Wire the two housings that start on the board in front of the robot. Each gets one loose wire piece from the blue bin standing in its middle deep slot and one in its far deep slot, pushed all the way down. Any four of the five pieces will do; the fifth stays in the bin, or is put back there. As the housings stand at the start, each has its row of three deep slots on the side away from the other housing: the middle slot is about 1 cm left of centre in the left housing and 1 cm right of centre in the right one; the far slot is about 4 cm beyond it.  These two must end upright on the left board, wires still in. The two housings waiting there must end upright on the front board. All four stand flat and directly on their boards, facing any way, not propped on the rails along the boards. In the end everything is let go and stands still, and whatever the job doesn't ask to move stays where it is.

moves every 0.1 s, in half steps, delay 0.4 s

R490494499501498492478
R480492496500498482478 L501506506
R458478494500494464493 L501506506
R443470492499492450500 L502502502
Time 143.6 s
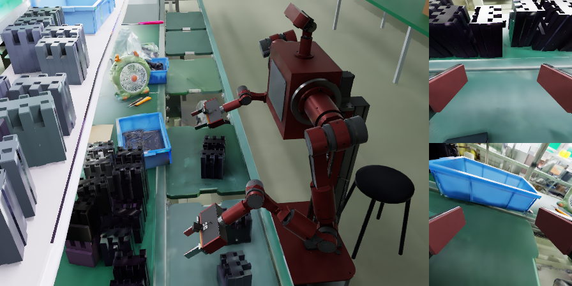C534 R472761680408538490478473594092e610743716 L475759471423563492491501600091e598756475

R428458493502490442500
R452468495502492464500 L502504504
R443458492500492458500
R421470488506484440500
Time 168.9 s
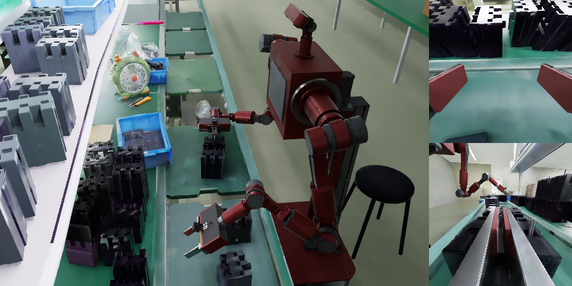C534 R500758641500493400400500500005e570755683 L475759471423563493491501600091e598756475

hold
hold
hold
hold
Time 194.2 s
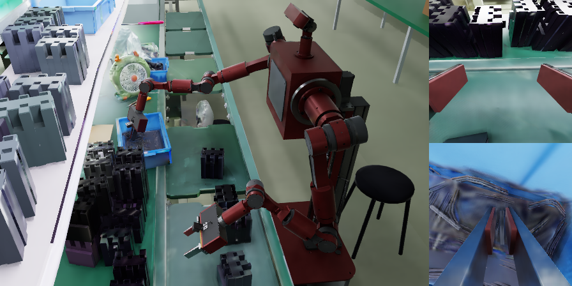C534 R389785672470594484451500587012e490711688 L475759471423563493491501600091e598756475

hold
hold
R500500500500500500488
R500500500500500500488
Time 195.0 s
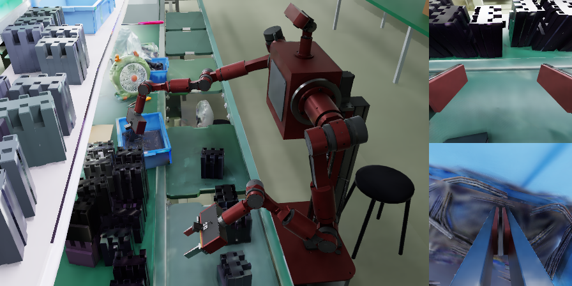C534 R388786672470594484451500587004e488708688 L475759471423563493491501600091e598756475

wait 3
R502490500
R502478500
R510456501498498502496
R516436502495496506496
R528418501495492508496
R536406498493490509496
R552412487489486513496
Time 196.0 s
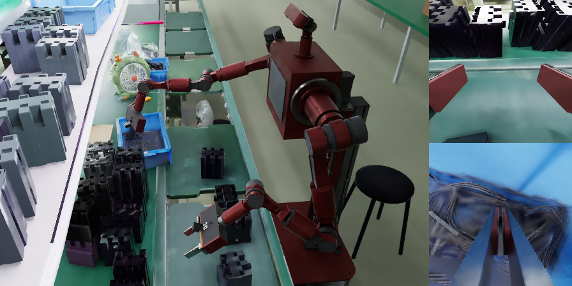C534 R389780671470594483450499586004e490711688 L475759471423563493491501600091e598756475

R563418476486482519496
R579436460480480520496
R592456447478476520496
R597466440476474522496
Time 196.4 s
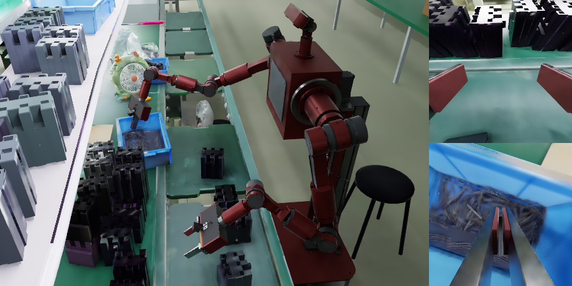C534 R396761670464590474443501582004e498721690 L475759471423563493491501600091e598756475

R603466436474474521496
R605468435474472521496
R601466434473472523496
R603470434474474521496
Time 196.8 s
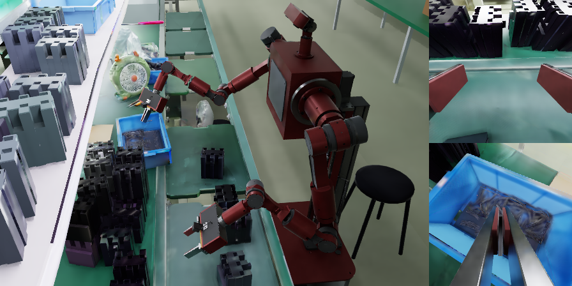C534 R415749660456577454429503571004e512734691 L475759471423563493491501600091e598756475

R601472434474474519496
R604478432470474515496
R604482432469474513496
R606492433467472511496
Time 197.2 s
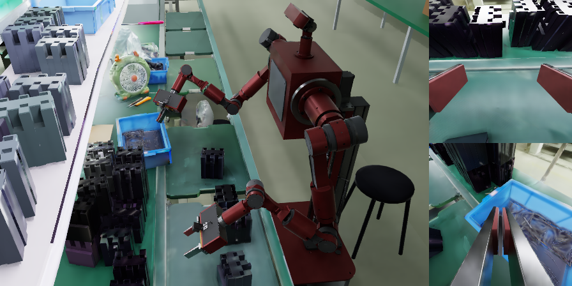C534 R437741646457558431416501554004e530745688 L475759471423563493491501600091e598756475

R606498433467472509496
R606496431465474506496
R608498431465474506496
R606498433467474507496
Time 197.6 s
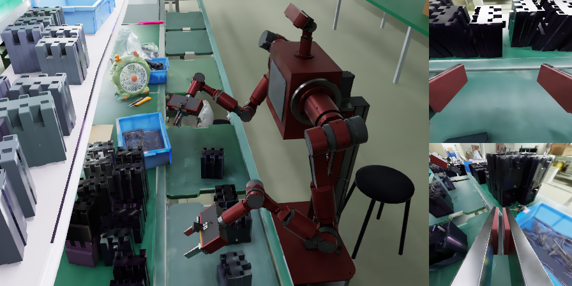C534 R459737631468536412406501535004e547752681 L475759471423563493491501600091e598756475

R601498436467474507496
R582506448473478505496
R567512459480484502496
R543514474488490501496
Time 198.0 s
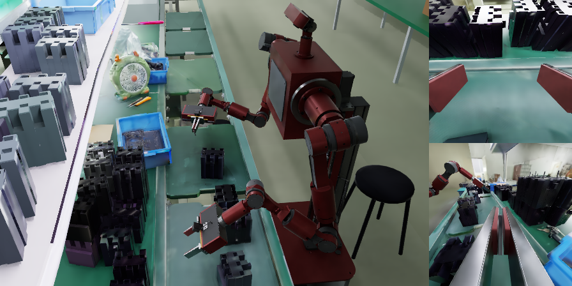C534 R482737617485511402401502515004e563754673 L475759471423563493491501600091e598756475

R526518487492494501496
R513516495
R504510500
R502504500
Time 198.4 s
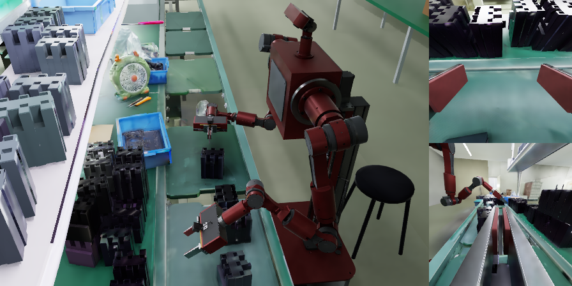C534 R496739607498495400400500502004e572754667 L475759471423563493491501600091e598756475

hold
hold
hold
hold
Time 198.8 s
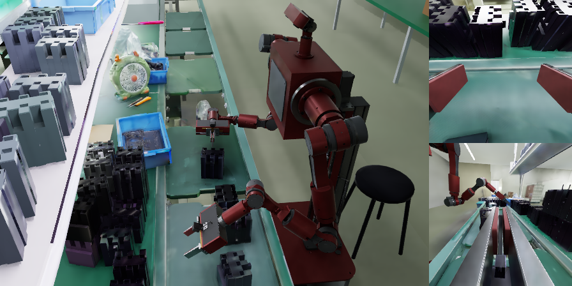C534 R498741607499493400400500501004e574754667 L475759471423563493491501600091e598756475

R500512500
R500522500
R500530500
R500536498
R500532500
R500526500
R500524502
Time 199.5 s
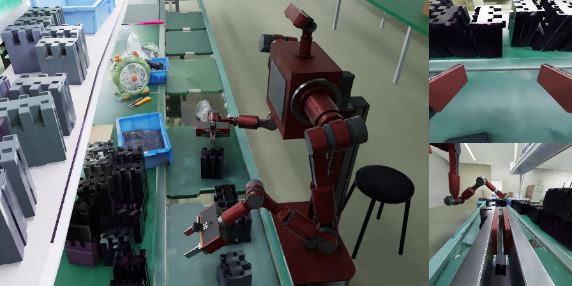C534 R498745606499493400400499501005e575754667 L475759471423563493491501600091e598756475

R500524502
R500524504
R499524506
R500520504
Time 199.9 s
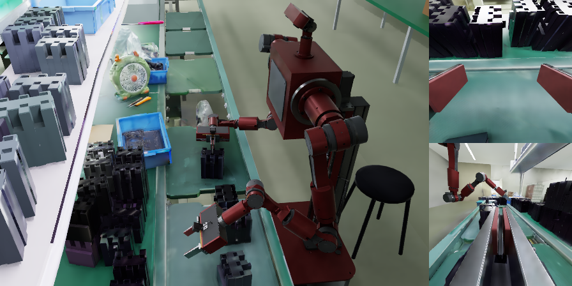C534 R498751606499493400400499501005e575754668 L475759471423563493491501600091e598756475

R500516504
R500508502
hold
hold
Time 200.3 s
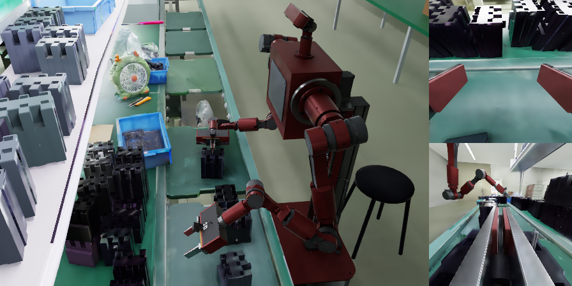C534 R498756607499493400400499501004e575754669 L475759471423563493491501600091e598756475

hold
R500502500502500498514
R500500500500500500512
hold
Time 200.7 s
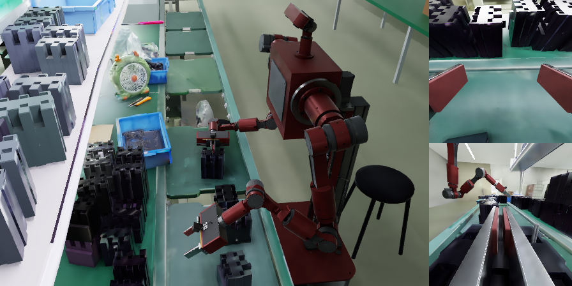C534 R498757607499493400400500501005e575754670 L475759471423563493491501600091e598756475

hold
hold
hold
R500494504
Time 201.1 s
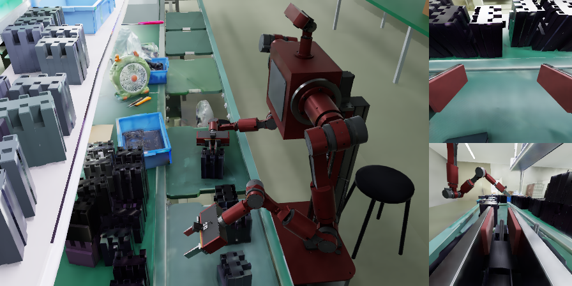C534 R498757607499493400400500501017e575754670 L475759471423563493491501600091e598756475

R499486506
R499476508508500499500
R501470512516500500500
R499472512534500502500
R499476508550500501500
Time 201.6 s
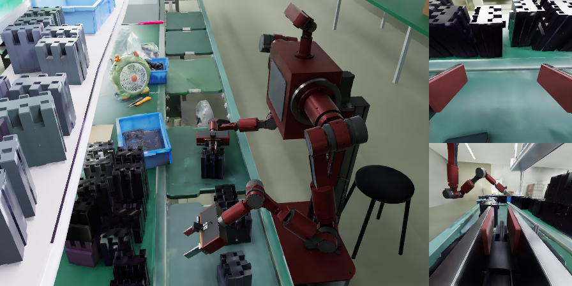C534 R498756608500493400400500501017e575754670 L475759471423563493491501600091e598756475

R495488506564500503540
R490498503576500502540
R486500503576506500540
R483502504575514498535
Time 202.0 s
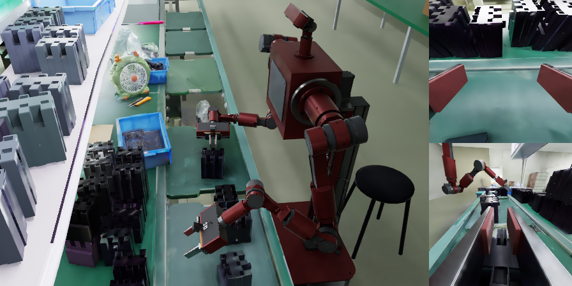C534 R498750610499517401400501501017e571755673 L475759471423563493491501600091e598756475

R486502503571524495516
R488498501565532493500
R490498503553544489500e427472446
R496498502543554490500e452474443
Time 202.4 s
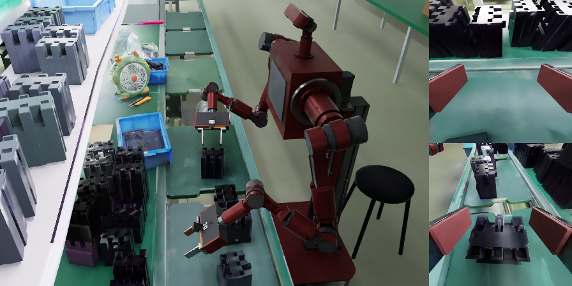C534 R496751611497568427400503507089e555753674 L475759471423563493491501600091e598756475

R502502500529564491500
R504502498519570492500
R508506499511574493500
R510508499506576497500
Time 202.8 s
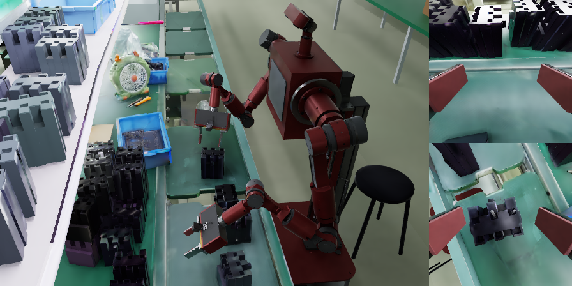C534 R495752612487592464409503541091e540749665 L475759471423563493491501600091e598756475

R512510501504578498500
R510510501502576500500
R510512501500566504500
R510512499499558506500
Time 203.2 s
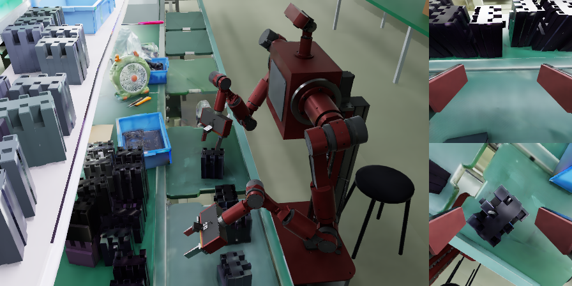C534 R495752612476596484446500584091e544747654 L475759471423563493491501600091e598756475

R508508501500540504500
R506506499500524502500
R502502498500510500500
hold
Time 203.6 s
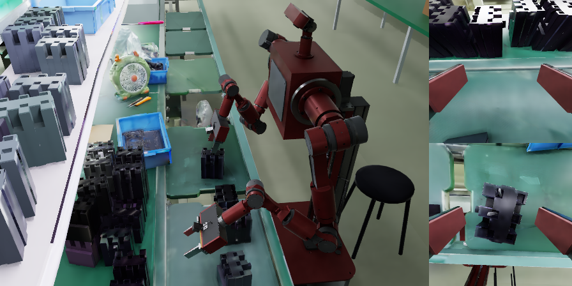C534 R497755612469595499496500600091e553746646 L475759471423563493491501600091e598756475

hold
hold
R500510500
R500520500
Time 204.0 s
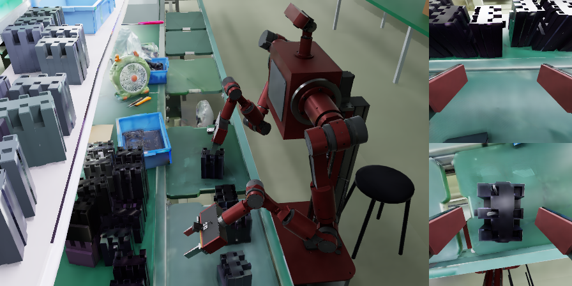C534 R498755612469595502506500600091e557746644 L475759471423563493491501600091e598756475

R502528500500502500500
R500532500
R500532500
R502528502
R502520502
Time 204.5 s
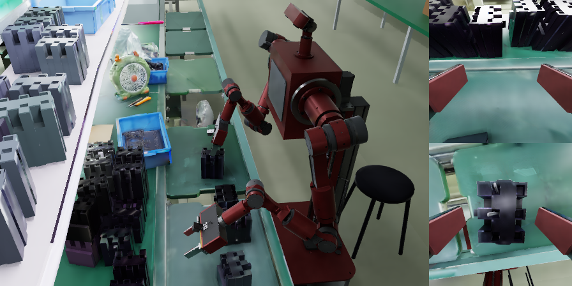C534 R498759612469595502507500600091e559747645 L475759471423563493491501600091e598756475

R500516500
R500510500500500500460
R500504500500500500460
R500500500500500500460
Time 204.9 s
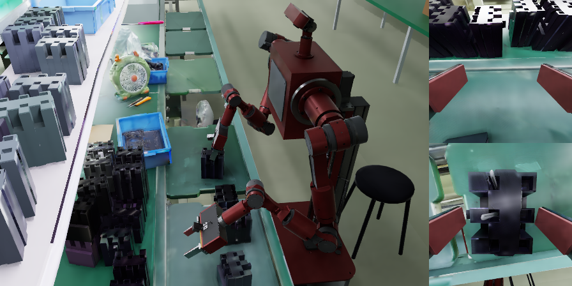C534 R498764612469595502507500600091e563749647 L475759471423563493491501600091e598756475

R500498500500500500460
R500498500500500500460
hold
hold
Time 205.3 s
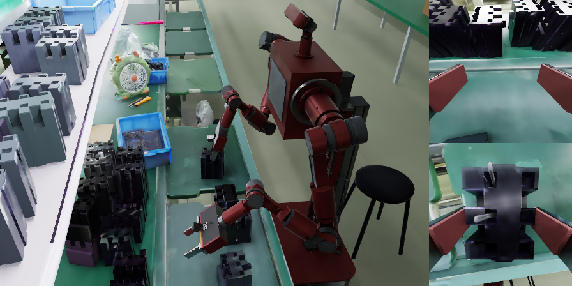C534 R498765612469595502507500600077e563749648 L475759471423563493491501600091e598756475

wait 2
R500494500
R500488500
R495476489
R486466476500502500490
R471464449500504502490
R459466427500506502490
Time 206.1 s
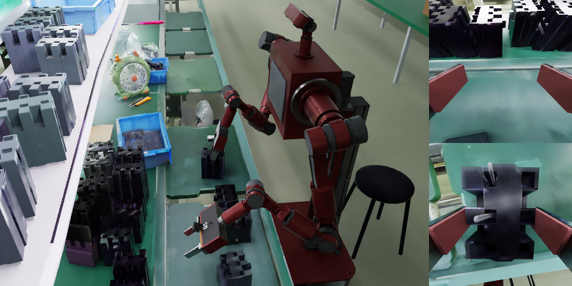C534 R498765612470595502507500600077e562748647 L475759471423563493491501600091e598756475

R451476406500506500490
R445482394500506500490
R451492390
R454494385
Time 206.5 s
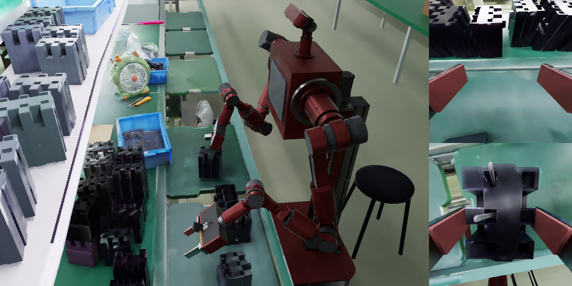C534 R493758603470595504510499599077e556743638 L475759471423563493491501600091e598756475

R464496382500494500490
R472496382500488502490
R483498378498480502490
R491504378500476500490
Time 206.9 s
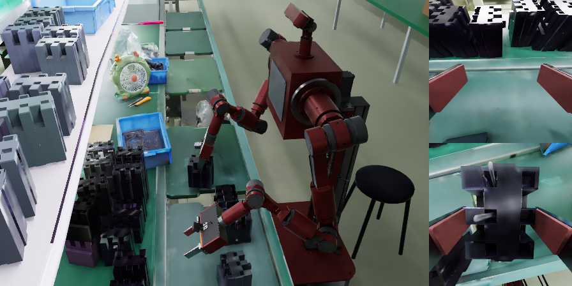C534 R482757580470595505513499599077e548731624 L475759471423563493491501600091e598756475

R495512391500478500490e484438456
R500520407500478500490
R502524438500486500490
R502528466500492500490
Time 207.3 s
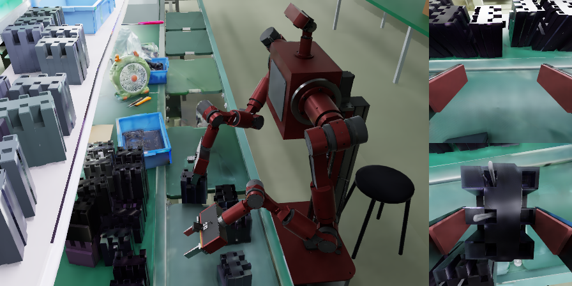C534 R478758554469595501501499600077e542718614 L475759471423563493491501600091e598756475

R499524486
R500520496
R500512500
R500506500
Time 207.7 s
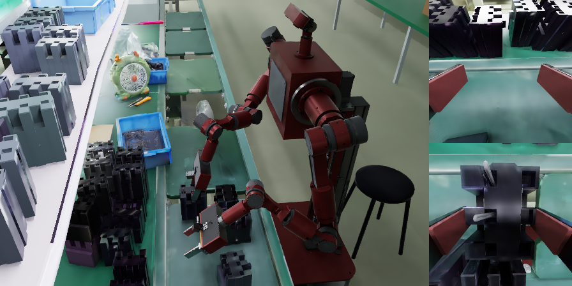C534 R478763540470595497490500599077e540710608 L475759471423563493491501600091e598756475

hold
hold
hold
hold
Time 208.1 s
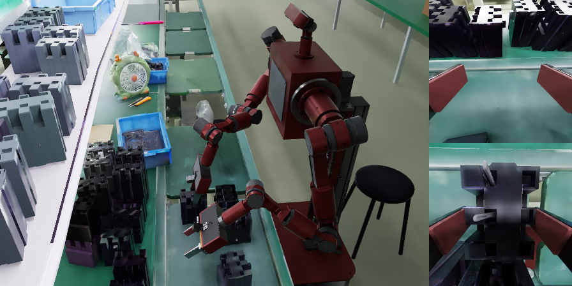C534 R478766540470595497489500599077e540710608 L475759471423563493491501600091e598756475

R498500500500500500515
R500500500500500500515
R500500500500500500509
hold
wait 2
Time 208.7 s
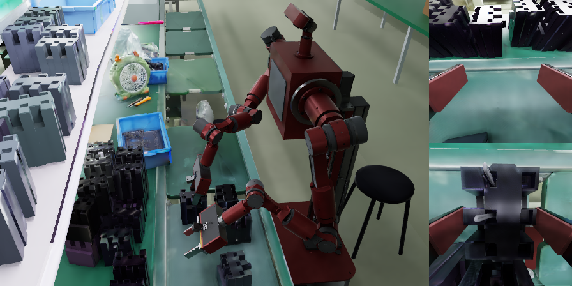C534 R478765539470595496489500599093e540710608 L475759471423563493491501600091e598756475

R500490500
R500480500
R500464504
R497450508
R493446533500498502500
R490448559500496504500
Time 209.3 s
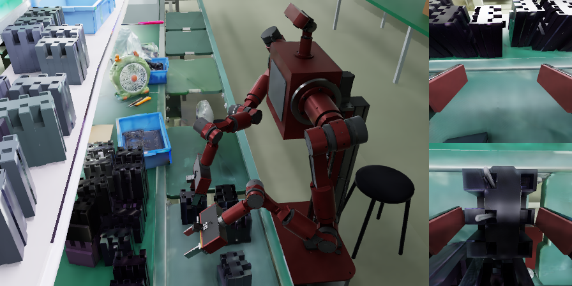C534 R478764539470595496490500599092e540710608 L475759471423563493491501600091e598756475

R487464591500496504500
R482478615500494504500
R481486627500494502500
R480486633500494504500
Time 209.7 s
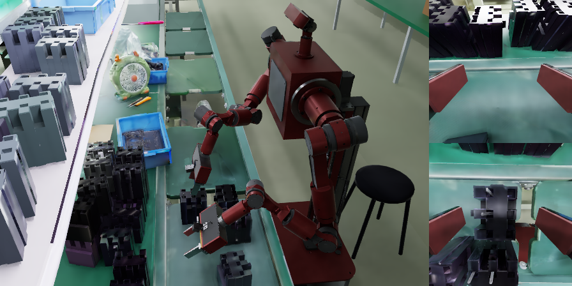C534 R477752546468595495487501599092e540713611 L475759471423563493491501600091e598756475

R476488634500494504500 L502486498500506498500
R478488634500494504500 L504472498500512496500
R480488635500494504500 L515460491499526490500
R482490633500494504500 L528456487498540484500
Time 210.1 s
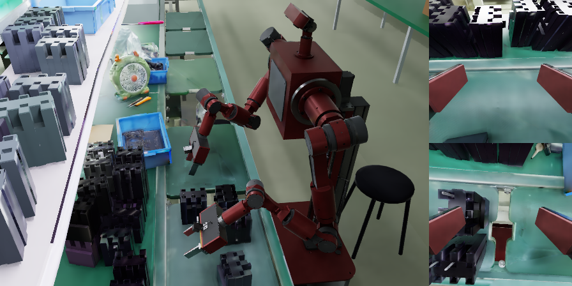C534 R473746572465593493482500598092e539726622 L475759471423563493491501600091e597755473

R488492633499492506500 L543462476494554479500
R494494636497492506500 L558468468491566475500
R500500637497492506500 L571482459485572474500
R506502635499490506500 L577494454483572474500
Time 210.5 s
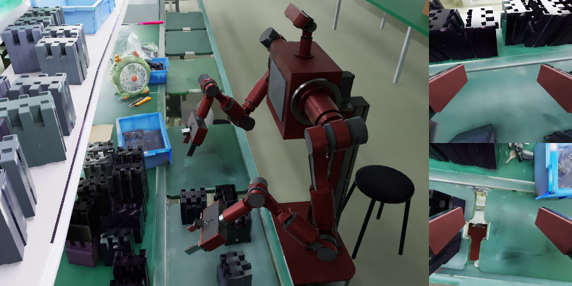C534 R469743600463592491476500597092e535736639 L479752471428569508511500599091e593748455

R508502636499490506500e509528587 L585502453482572476500
R508500638497490506500e513526590 L592502447478574478500
R508502634497490506500 L588510449478566482500
R508502636499490508500 L585518453480558484500
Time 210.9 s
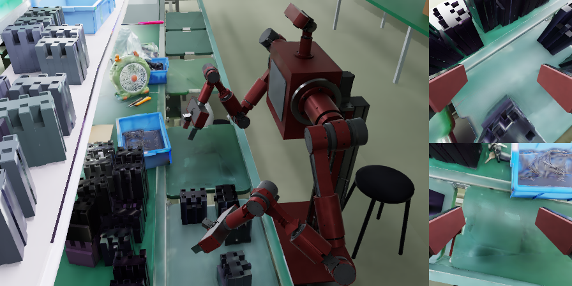C534 R469743629459590486469501595092e533743658 L493749464454583532561503579091e592726420

R508502621499492506500 L566520465483542488500
R507500605498492504500 L547522475489530493500
R505500573498494504500 L524518486494516495500
R503500547 L508514497
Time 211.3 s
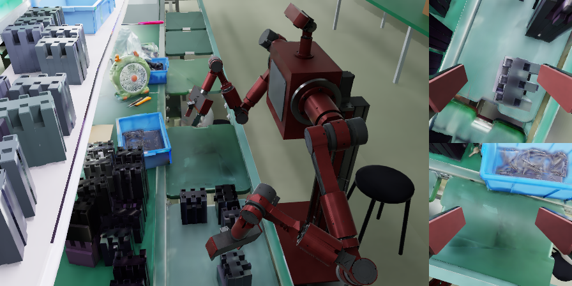C534 R470743658456588481461500592092e536748676 L512751454484593534593502538091e594706405

R502500522 L502506500
R501500508
hold
hold
